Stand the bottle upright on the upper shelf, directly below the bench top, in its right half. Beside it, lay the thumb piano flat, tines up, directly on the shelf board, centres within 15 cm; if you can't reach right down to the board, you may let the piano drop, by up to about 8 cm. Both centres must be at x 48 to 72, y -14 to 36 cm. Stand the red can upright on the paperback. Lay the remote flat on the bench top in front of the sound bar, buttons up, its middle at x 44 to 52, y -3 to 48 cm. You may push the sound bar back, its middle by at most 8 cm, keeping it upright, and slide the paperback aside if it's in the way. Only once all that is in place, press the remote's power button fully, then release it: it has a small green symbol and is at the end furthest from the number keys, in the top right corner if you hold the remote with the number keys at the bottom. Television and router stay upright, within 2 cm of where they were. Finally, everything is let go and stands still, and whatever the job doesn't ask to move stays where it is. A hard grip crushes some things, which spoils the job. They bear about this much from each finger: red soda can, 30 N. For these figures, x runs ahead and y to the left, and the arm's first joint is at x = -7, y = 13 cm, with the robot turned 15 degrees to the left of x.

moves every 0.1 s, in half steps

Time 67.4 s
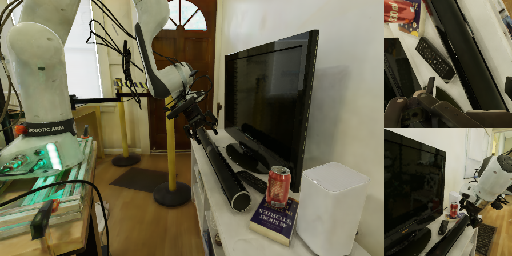C515 R519566437551581471426559534087e438419414

R488516577528528496500
R492522582531532496500
R496522570525526497500
R493528581527528498500
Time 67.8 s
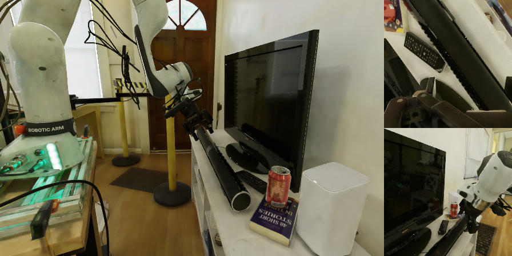C515 R516567446549584475433554551087e438419416

R491534589530530498500
R496532578524526498500
R495534582527528498500
R491536589530532498500
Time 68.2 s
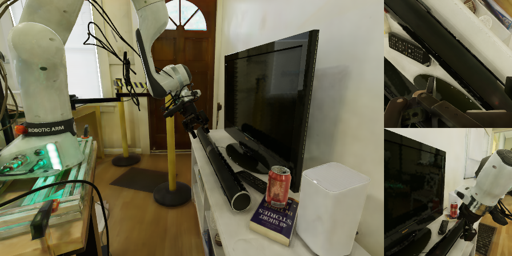C515 R513569457546586480441547566087e438421419

R496532578525526497500
R493534584527528498500
R491536589530532498500
R494532576524526498500
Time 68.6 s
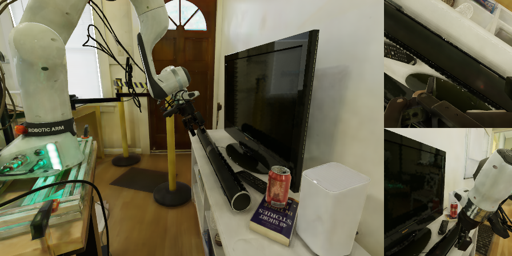C515 R510571467545588485452538579087e439423422

R493536584526528500500
R491542589528532499500
R496538578526528500500
R499550580526528500500
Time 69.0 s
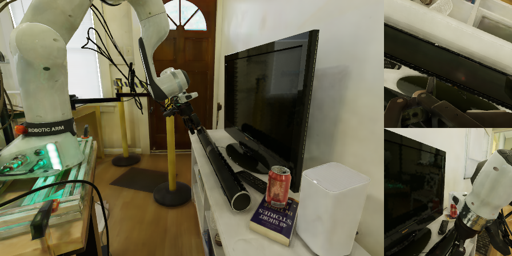C515 R508574478544589490463528589087e440427426

R501562584527530498500
R504562576524528498500
R510576576521526499500
R518586572521526499500
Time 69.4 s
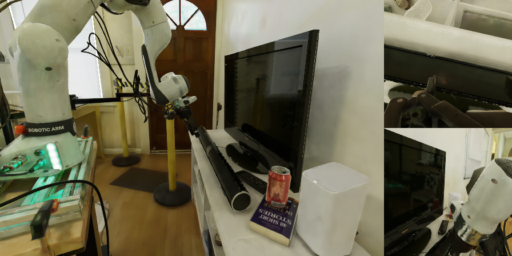C515 R507580487543590494476517596087e442433431

R522596573523528500500
R521580554517520501500
R525582550514518498500
R527580544514516498500
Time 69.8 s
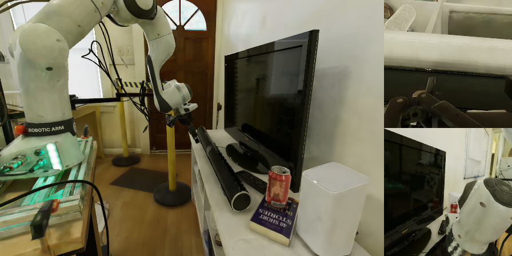C515 R508589494542591497487510599087e445441436

R527578544512516497500e523582536
R522574540511514499500
R520562533508510499500
R515554532508508499500
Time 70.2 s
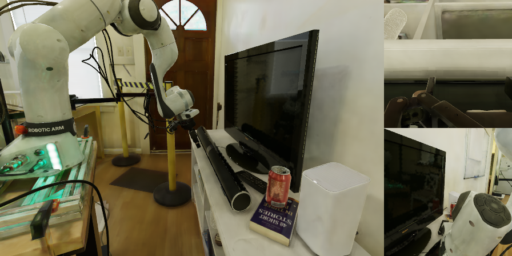C515 R511596497542591498493506600087e448449439

R512548530508506499500
R509546527508506499500
R509544525507506501500
R508542522506506499500
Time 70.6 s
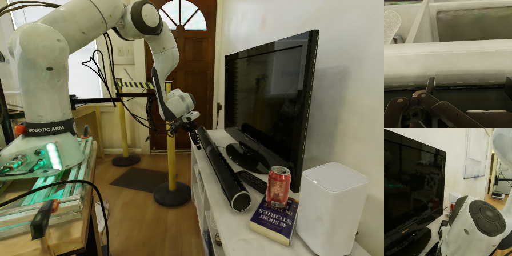C515 R512600499542591499496503600087e449453440

R507542521506506499500
R506542522506506499500
R502538520506504499500
R502532517
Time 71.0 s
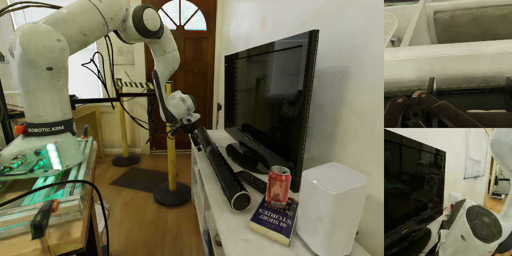C515 R513602500542591499498502600087e449455441

R502528514
R501524511
R501522511
R500522510
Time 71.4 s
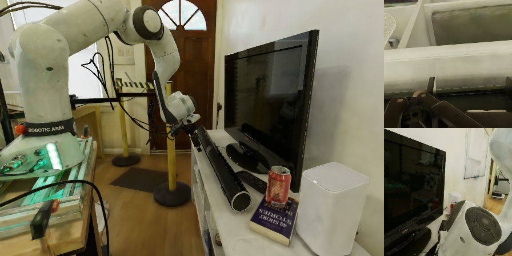C515 R513603501542591500498501600087e450456442

R501520508
R501516506
R503508502
R504500501
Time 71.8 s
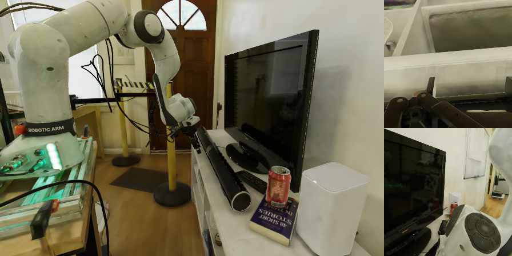C515 R513606502542591500499500600087e450459443

R506496499
R504494498
R500496497
R497498498
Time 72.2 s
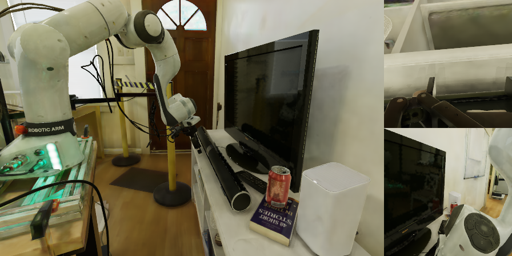C515 R513606502542591500498500600087e450459443

R497498498
R497498498
R497498498
R497498498
R497498498
R497498498
R498498496
R498498496
R498498496
R498498496
R500496497
R498496499
R498496499
R506496499500500500485
R512500501500500500485
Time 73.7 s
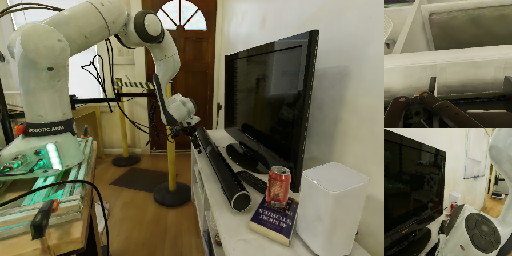C515 R513605502542591500498500600079e450459443

R517504501500500500488
R522506502
R525506504
R528506506
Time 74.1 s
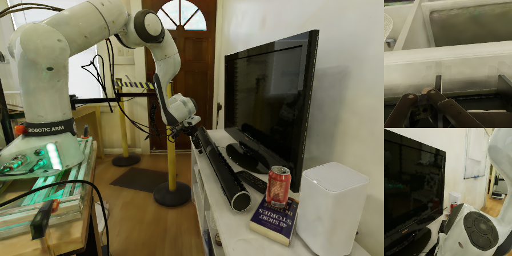C515 R515605502543590500499500600072e450459442

R530510510
R530514510
R537516511
R541516512
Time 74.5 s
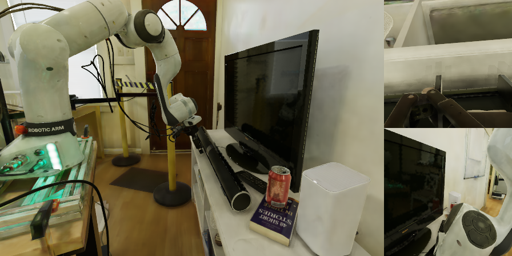C515 R515605502542591500498501600072e450459442

R546516513
R552514515
R559512515
R566508516
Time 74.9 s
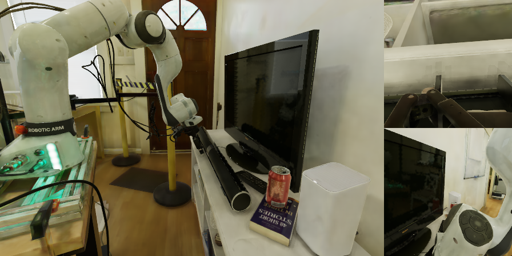C515 R516606502541591501497501600072e451460441

R576506516
R588504517
R595502518
R599498516501504496500
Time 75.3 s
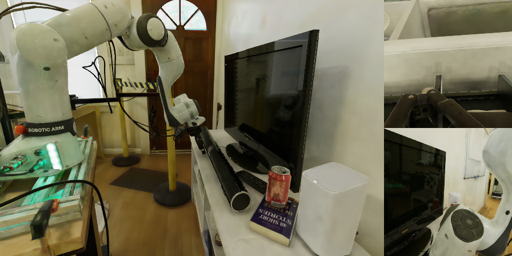C515 R519607503540592501496500600072e454462440

R599494516499506494500
R599496516499506494500
R597498515499504494500
R592500515499504494500
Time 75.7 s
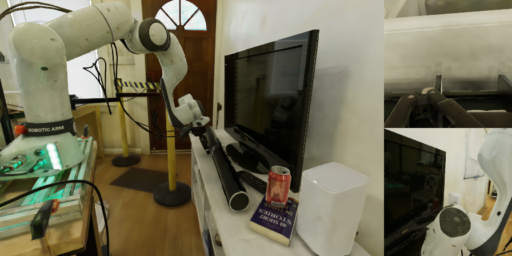C515 R526607504540591501497500600072e456466438

R586504513
R578504510
R578504510
R579504508
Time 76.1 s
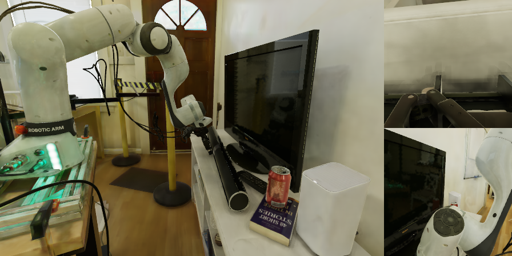C515 R529608505540592501499500600073e457468438

R585504508
R588506507
R582502505
R576500503
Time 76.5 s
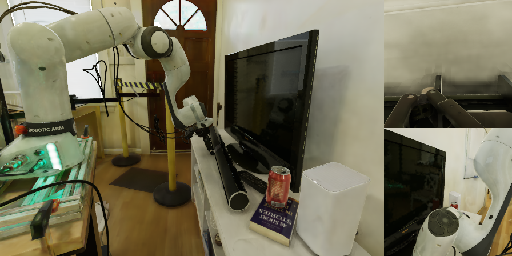C515 R531609506540592501500499600073e458471437

R570494501
R564496499
R561498499
R500500500500500500500
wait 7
R477476490
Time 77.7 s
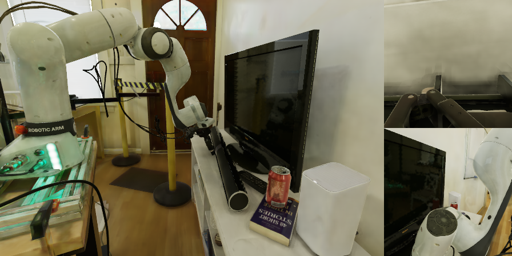C515 R532609506541591501499499600073e458470437

R453450482
R441414462499498502500
R440386443498496503500
R462366425496490505500
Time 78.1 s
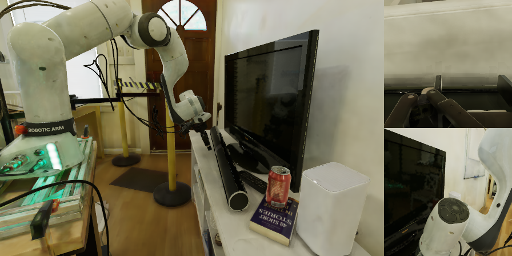C515 R526599504540591503498498600073e456459435

R483356411495488509500
R500360399496486512500
R506366394496488515500
R508396398499500514500
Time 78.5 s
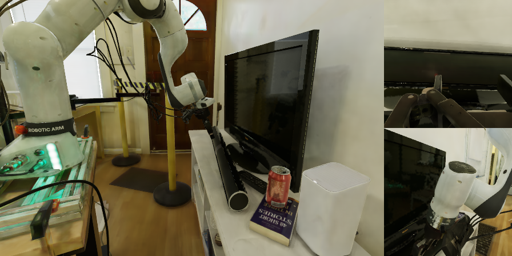C515 R529578491538592503493499600073e455441424

R509424403499510514500
R510446412500516513500
R515468415500526513500
R522480413500534513500
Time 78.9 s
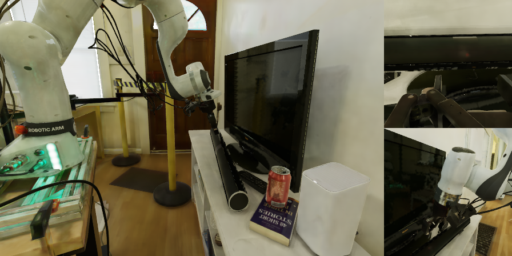C515 R533569477534594501504497600073e454432414

R517490432499530512500
R521494433499534512500
R525498431499540512500
R519498449500532510500
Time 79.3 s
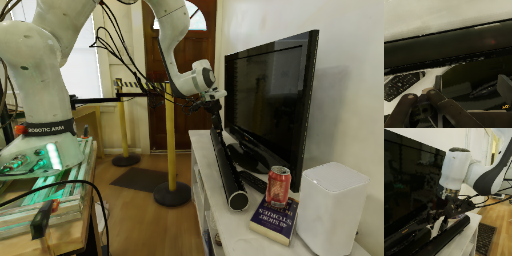C515 R537569466530595496521497598073e454431410

R526496444501536508500
R532498436503542510500
R526498450501534508500
R534496443501536508500
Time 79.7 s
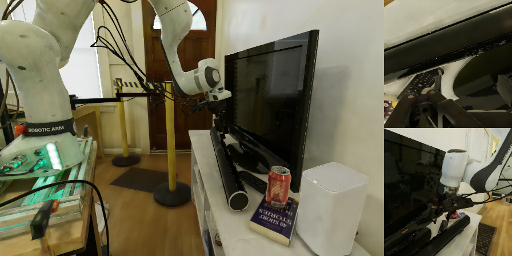C515 R540569457527596493538497593073e455431407

R537498435501542508500
R532498452501534508500
R537498445501538508500
R541500438501542508500
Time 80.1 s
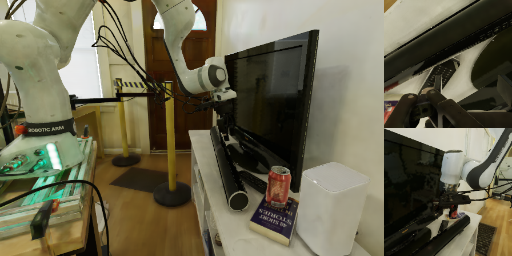C515 R544568447522597489554497584073e456431404

R534502453501534508500
R539506447501536508500
R542508439503542510500
R536510454504534508500
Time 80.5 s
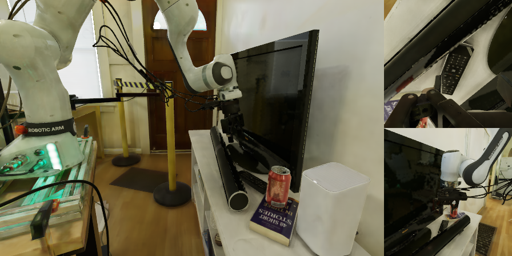C515 R549567438518597486568498573073e457431402

R541520451504536508500
R546530444503540510500
R540532455503534510500
R546550460504530508500
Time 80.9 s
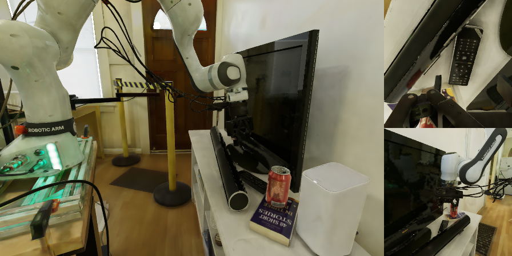C515 R553568429514598484580498560073e460433399

R547566463504528508500
R551580461504528508500
R548590471504522508500
R543590483502514507500
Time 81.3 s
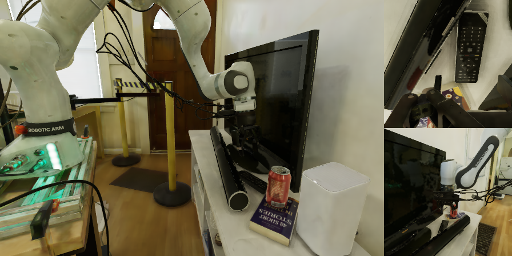C515 R558577422511598484586499551073e465440398

R539584495502508507500e542584515
R534574501504506505500
R531554506502504504500
R528546509
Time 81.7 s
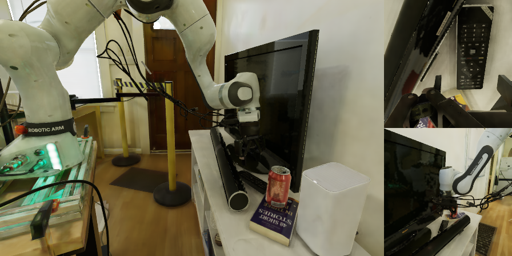C515 R560586420509598484588500548073e469448399

R525540510
R521538509
R519538508
R521538506
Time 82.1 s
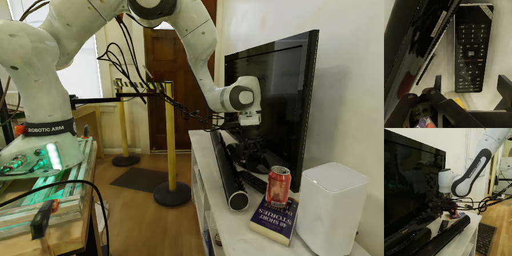C515 R562589420509598484588500548073e470451399

R521536506
R521536506
R518532506
R517526508
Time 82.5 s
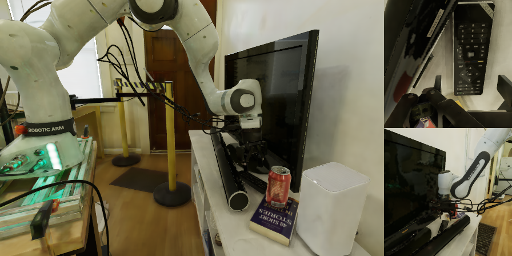C515 R563591420509598483588500547073e471453400

R514522508
R513518510
R511518509
R511518509
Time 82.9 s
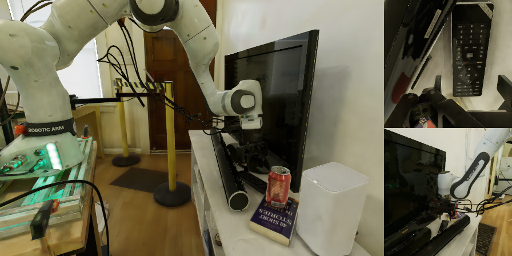C515 R563592420508598484588500548073e471454400

R511516506
R508512503
R504506501
hold
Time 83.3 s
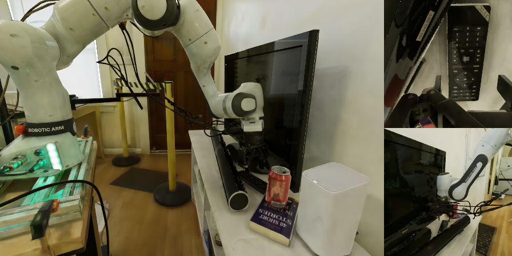C515 R565594421508599485587500548073e472457401

hold
R497496498
R494496498
R494496498
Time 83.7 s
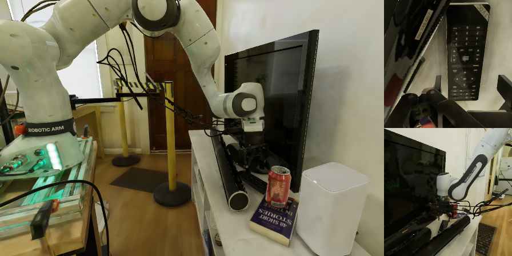C515 R565594421508598485588500548073e472457401

R496498499
R496496499
R497496500
R497496500
R497496500
R497496500
R497496500
R497496500
R497496500
R497498500
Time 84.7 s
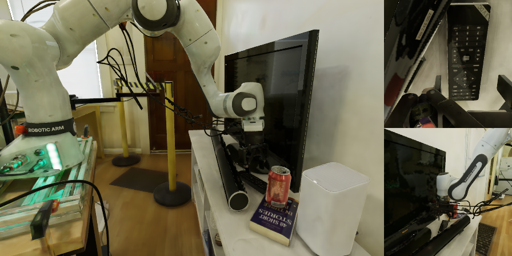C515 R565594421508598484588501548073e472457401

hold
R496500499
R496500499
R497506498
R500512497
R501514496
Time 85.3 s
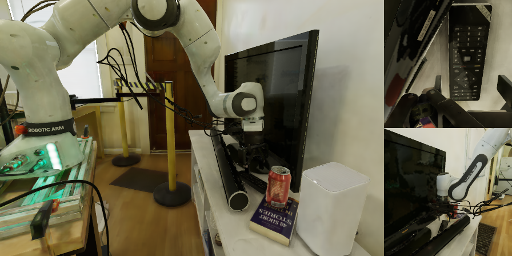C515 R564594421507598484587501548073e472457401

R504520495
R506524495
R508526493
R511530493
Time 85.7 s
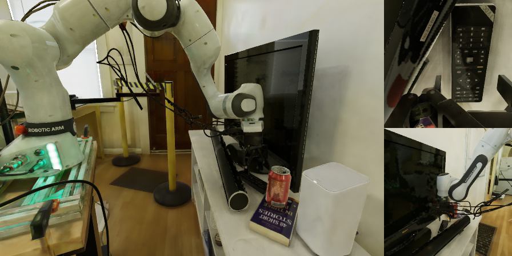C515 R563595420507598484588502548073e472457401

R512534494
R516534495
R521534496
R525534497
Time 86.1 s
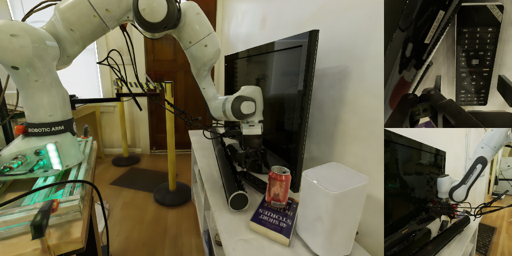C515 R562598419506598483588503548073e472459401

R525534497
R527536498504498495500
R527538498504498495500
R527536498504496495500
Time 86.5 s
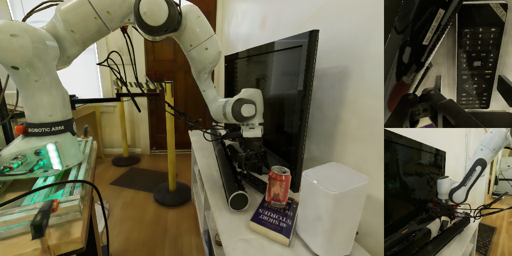C515 R563600419505598483588503548073e473461401

R530536498504496495500
R530538498504496495500
R530536498504498495500
R528538496504498495500
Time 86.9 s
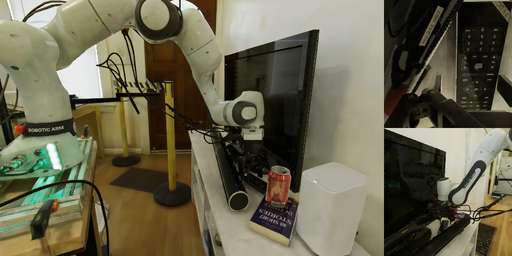C515 R563603418505598483588504548073e474463401

R528538496504498495500
R528536496503496492500
R528532496503496492500
R525528497504496495500
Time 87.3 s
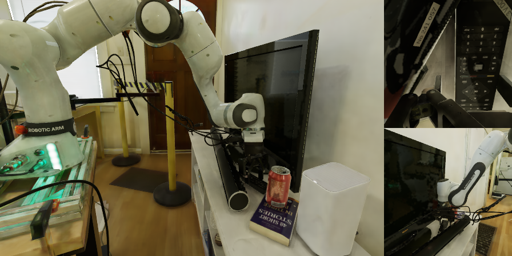C515 R564604418506598483587503548073e474465401

R522528497504496495500
R522526497504498495500
R521526499504498495500
R521524499504498495500
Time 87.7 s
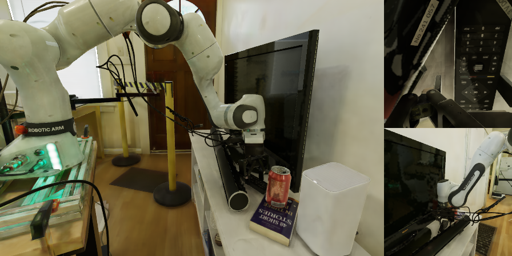C515 R565605418506598484587503549073e474466400

R520520500504498495500
R516514502
R510506503
R505498504
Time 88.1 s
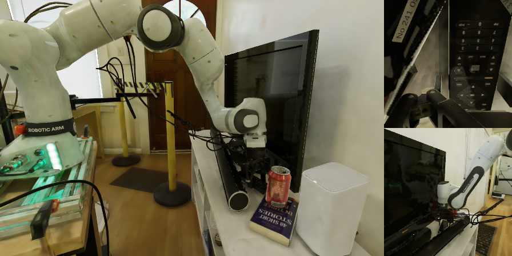C515 R567608417508599485587501549073e475469400

R500496503
R498494503
R496496502
R495496504
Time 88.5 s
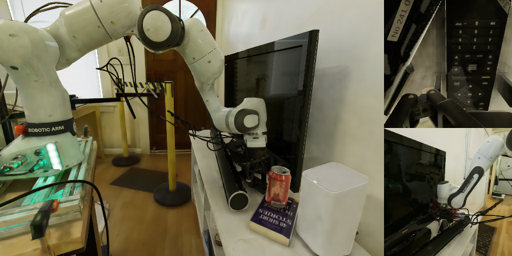C515 R567608418508599485587500549073e475469400

R496496502
R494496501
R496496499
R497496498
R495496496
R495496496
R495496496
R497496498
R496496499
R496498499
R496498499
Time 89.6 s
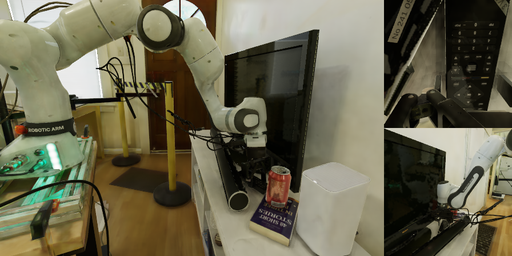C515 R567608418508599485587500549073e475469400

R496500499
hold
hold
hold
